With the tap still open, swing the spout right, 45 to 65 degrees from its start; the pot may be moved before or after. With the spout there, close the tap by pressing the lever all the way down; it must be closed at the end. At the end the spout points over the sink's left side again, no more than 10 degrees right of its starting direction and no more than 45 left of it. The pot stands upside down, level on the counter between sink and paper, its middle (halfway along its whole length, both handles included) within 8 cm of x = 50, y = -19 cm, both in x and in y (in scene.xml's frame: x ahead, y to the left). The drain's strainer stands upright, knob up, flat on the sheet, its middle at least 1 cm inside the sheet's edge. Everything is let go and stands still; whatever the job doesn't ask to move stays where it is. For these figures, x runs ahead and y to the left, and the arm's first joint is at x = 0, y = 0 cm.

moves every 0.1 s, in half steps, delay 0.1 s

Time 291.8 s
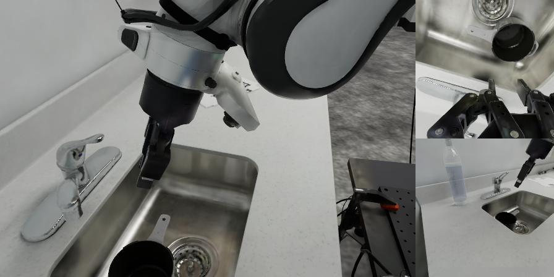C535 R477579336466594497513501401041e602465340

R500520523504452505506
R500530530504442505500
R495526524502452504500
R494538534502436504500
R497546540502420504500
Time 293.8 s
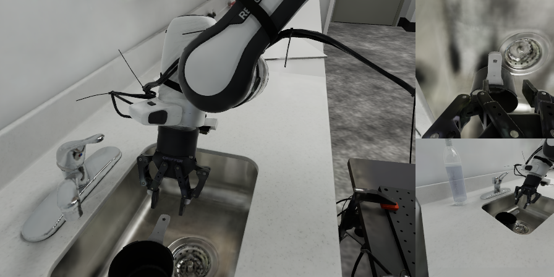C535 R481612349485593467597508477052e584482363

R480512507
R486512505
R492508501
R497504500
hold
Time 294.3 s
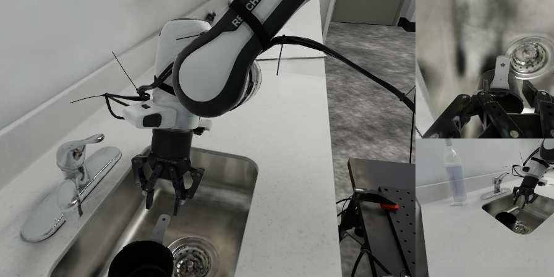C535 R479614350484594469597509478052e583484364

R503496500
R503496500
R503496500
R503496500
R503496500
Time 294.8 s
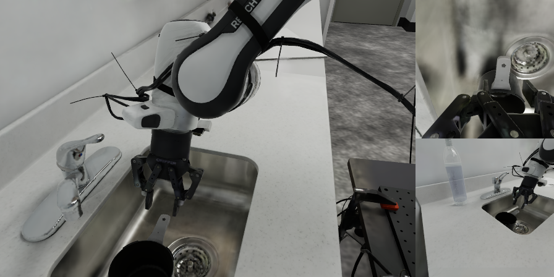C535 R478615350484594469597508477052e582484364

R503496500
R503496500
R503496500
R501510496
R497524490
R495538486500498500500
R493554482
R492560484
R490560487
R487554490
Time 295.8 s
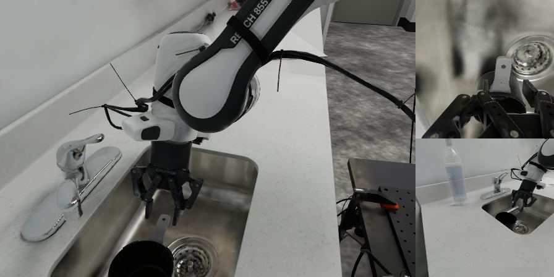C535 R478620347485594469597508478052e580487364

R485546493
R485534496
R488524499
R489516501
R490512503
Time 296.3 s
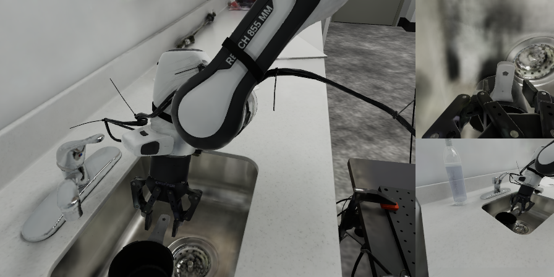C535 R477625346485594469597508478052e577490364

R492512501
R493512502
R494512501
R496510502
R497506500
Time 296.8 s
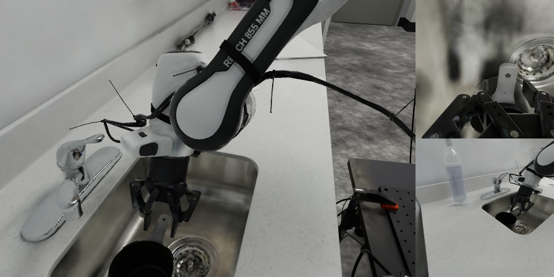C535 R477626346485594469597508478052e577491364

hold
hold
hold
hold
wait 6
R503498500500500500460
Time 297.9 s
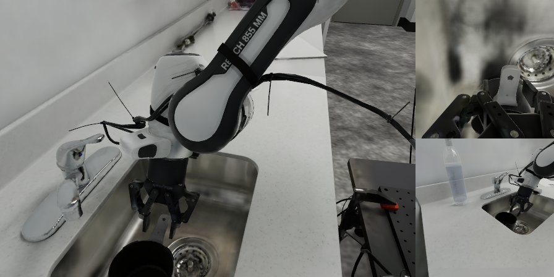C535 R476627346485594469597508477052e576492365

R503496500500500500460
R503496500500500500460
R503496500500500500460
R503496500500500500469
R503496500500500500474
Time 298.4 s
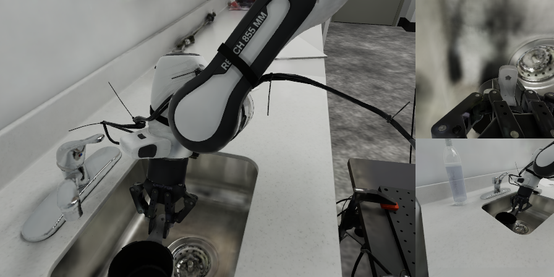C535 R476627346485594469597508477026e576491365

R509486502500500500474
R515474504500500500474
R530444510
R543418516504500498490
R553384523509502494490
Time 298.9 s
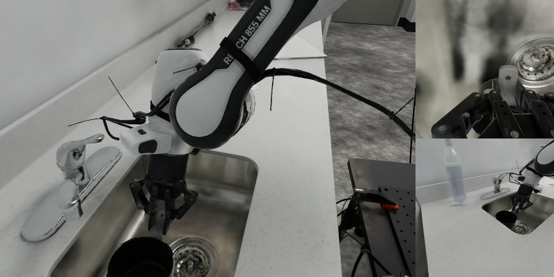C535 R477622348483594470597510478026e580487363

R563360526516502489490
R568340529523504487490
R572332535531506486490
R576334543541506483490
R577338544547508481490
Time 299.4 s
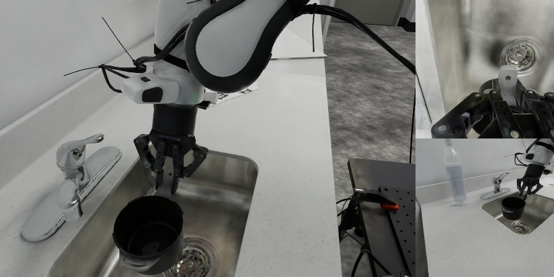C535 R483595354487598484597509477026e593473354

R579356545560508478490
R579374545567508475490
R576396546571508476490
R570412543573508477490
R565424547573508477490
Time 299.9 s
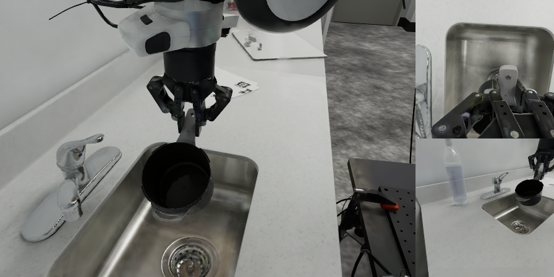C535 R496570362500596527597506478026e606463342

R558430549574508476490
R550444553574506476490
R541456554574506476490
R532476557573506477490
R525496557571504476490
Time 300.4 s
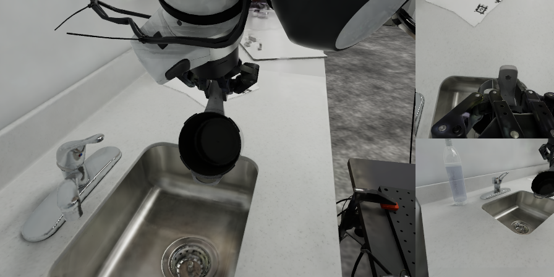C535 R506560371512574566597504478026e608463338

R517512551564504479490
R512520544556504480490
R508530536542504484490
R505536529529504489490
R502538524516504492490
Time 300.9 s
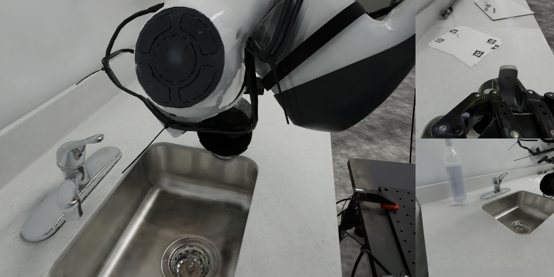C535 R511561381518542589598502479026e598467338

R501536521509504494490
R502530517505504496490
R502526514504504495490
R501520508
R501514506
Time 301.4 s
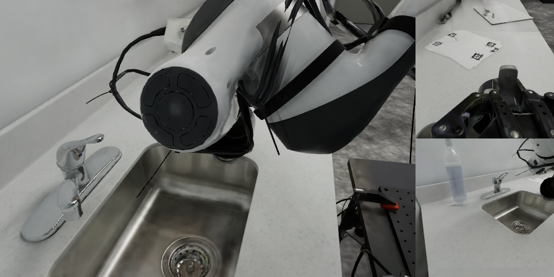C535 R512566383520539590598501478026e594469339

R498510503
R499508502
R499506502
R499506502
R499506502
R496504502
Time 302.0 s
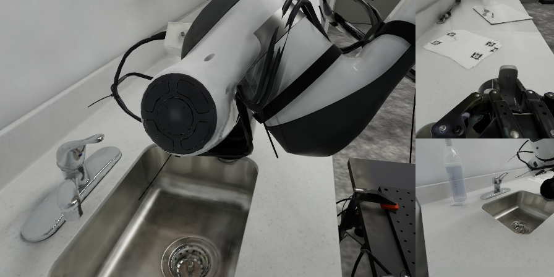C535 R512567384520539590598500478026e593470339

R497504500
R496504499
R497502498
hold
hold
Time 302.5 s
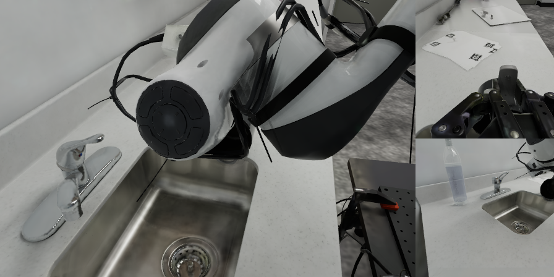C535 R512567384521538590597500477026e592471339

hold
hold
R500502500499500502514
R500502500499500502510
R500502500499500502509
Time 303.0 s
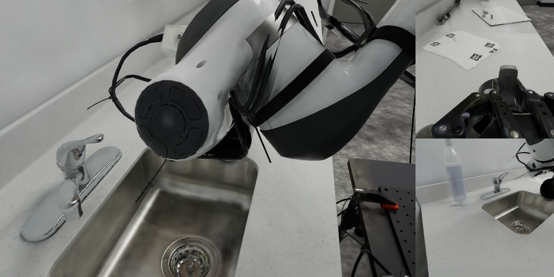C535 R511567384521538590597500477029e592471339

hold
R500502500492500504500
R500502500486500505500
R503502500466502509500
R506498499449506514500
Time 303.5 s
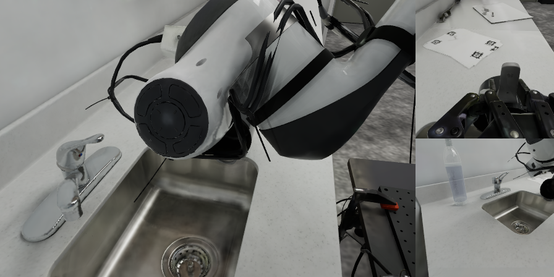C535 R510569383521542588597501477035e594470340

R508490503428506518500
R511482506416504521500
R515480507409502524500
R520482503407502527500
R524488498407500527500
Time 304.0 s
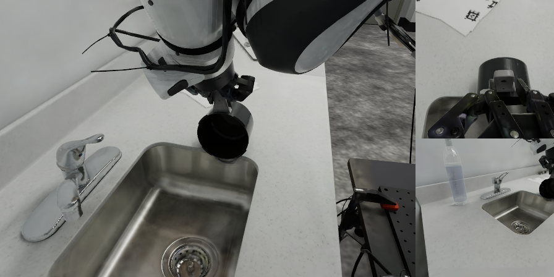C535 R508570383518580558595500470035e603465342

R522494494407498530500
R519498492409494531500
R516498492410494532500
R514498491412494533500
R512498491410494535500
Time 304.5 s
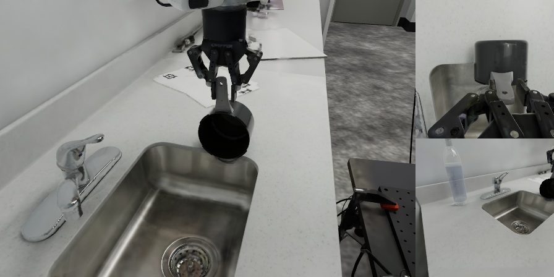C535 R509569383502600499594498467035e613461345

R510498490414494533500
R509498489420492529500
R500496490431492525500
R494494491440492522500
R492494491457492517500
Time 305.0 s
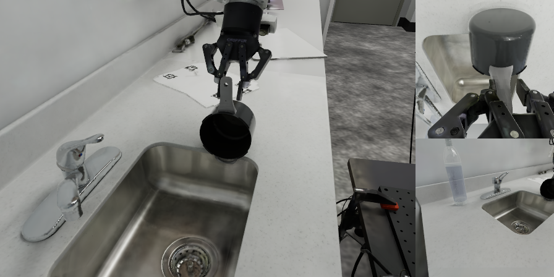C535 R512569382483584448594498467035e612463353

R492494491469492514500
R493490492480494510500
R494488491487494507500
R498486493492494507500
R502486494495494506500
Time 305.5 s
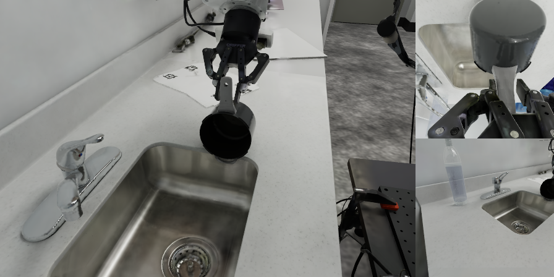C535 R510570382480576438595498468035e609465357

R502488494495494506500
R505488494494494505500
R504490495495496504500
R503494500
hold
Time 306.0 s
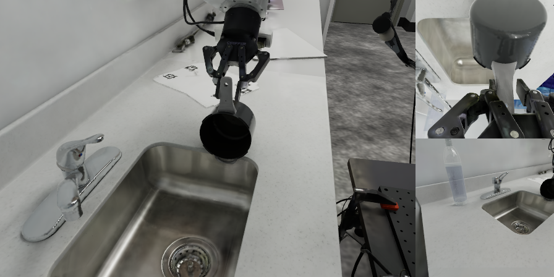C535 R511568381480574436595500470035e609465358

hold
R498502496
hold
hold
hold
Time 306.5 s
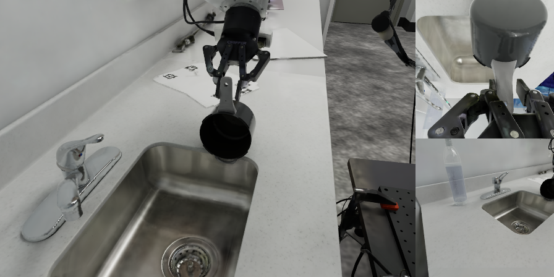C535 R511568381480574436596500471035e609465358

hold
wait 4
R499500502502500501465
R499498502502500501465
R499498502502500501468
R499498502503500500474
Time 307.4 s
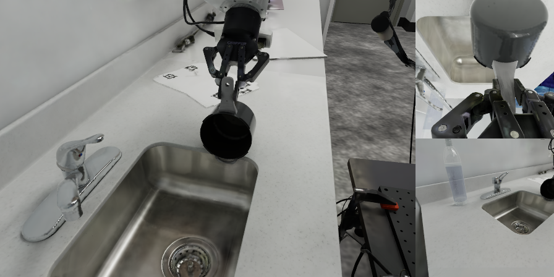C535 R511568381480574436596500471025e609465358

R499498502503500500475
R500500500501500498475
R500486497
R500474497
R499454494504500498490
R504438491
R512444494517502491490
R518458499529502485490
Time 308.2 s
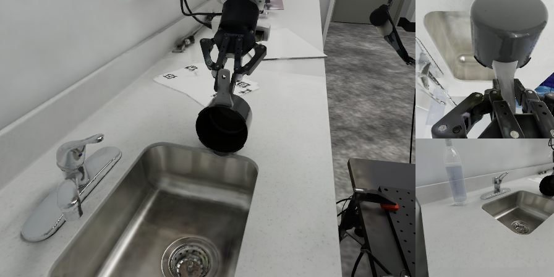C535 R509564382479575437596502471025e610465357

R527482508551500479490
R526500515569502475490
R533526523582502472490
R539542525589504472490
R547560531591504474490
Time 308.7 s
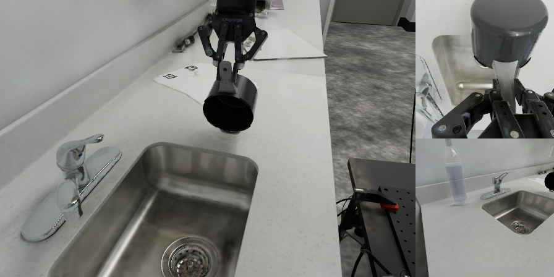C535 R511562386493596473596499472025e614461349

R550572536589504475490
R552584537589502475490
R549592538588502477490
R541600532587502478490
R529606527584502479490
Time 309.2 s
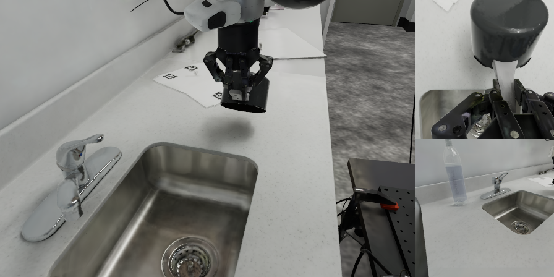C535 R519577394512595531596498471025e613462345

R518604519575500482490
R509600514569500482490
R506584512558502484490
R499568512553502487490
R491548511539502492490
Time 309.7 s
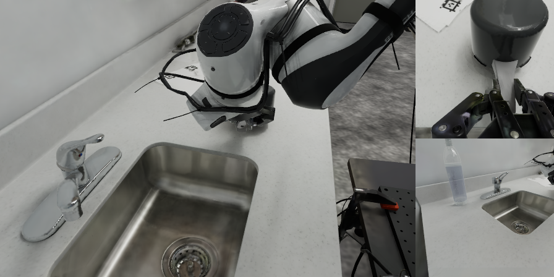C535 R523594396520575563596498471025e601467347

R487536513528502496490
R489524514518502499490
R493516515513502500490
R495506514510502500490
R497502510508500499490
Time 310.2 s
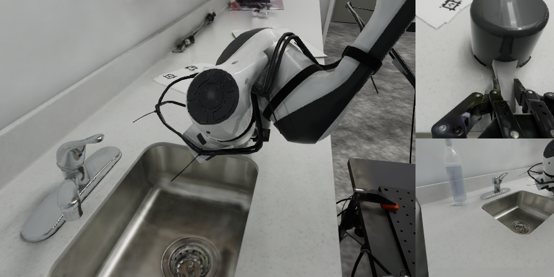C535 R522601396523566571595499470025e591472349

R498500509507500500490
R500500507507500500490
R500500507507500500490
R500500507507500500490
R500498507507500500490
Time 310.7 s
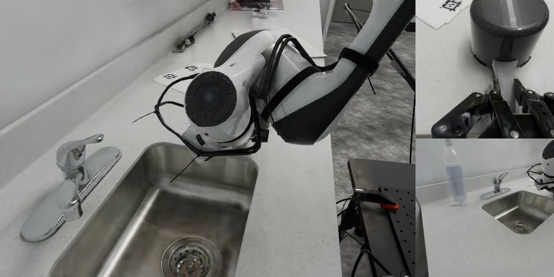C535 R522601397523565572595499470025e590473349

R499498504
hold
hold
hold
hold
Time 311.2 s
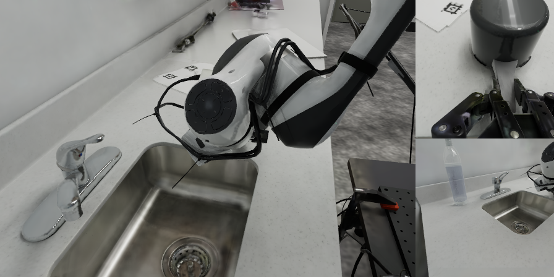C535 R521601397523563574595500470025e589473349

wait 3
R503498500500500500515
R503498500500500500515
R503498500500500500515
R501498498498498499508
R499490492
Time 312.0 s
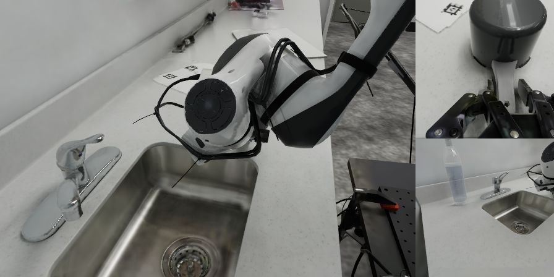C535 R522601397523563574595500470040e590473349

R497480485
R488460463496498499500
R483442444492498501500
R474440422478494503500
R468446410466492504500
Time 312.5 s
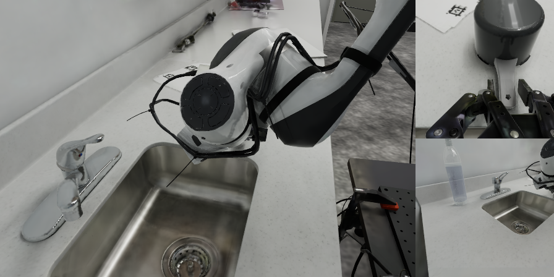C535 R519598393522564574596501471040e591472347

R455456395447486507500
R442466382433480512500
R433476373423476514490
R427482371421474515490
R428508374425472513493
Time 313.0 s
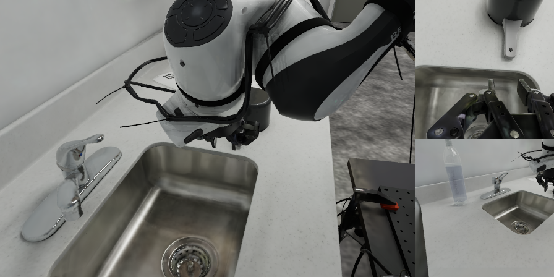C535 R509591372512586550598498478033e598467344

R425534377430470512500
R428570387438470508500
R427598391444470507500
R432620411454474505500
R439630425462478504500
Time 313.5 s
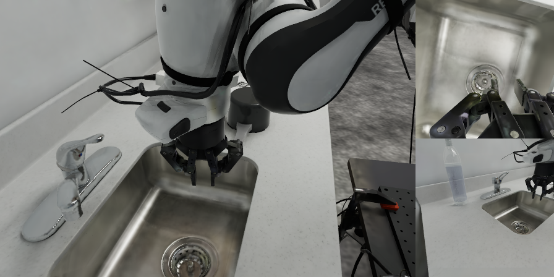C535 R497600349502599513600498498030e595470347

R450632447472484504500
R456630459479490504500
R463616472485494503500
R468604483491496506500
R472576491495496506500
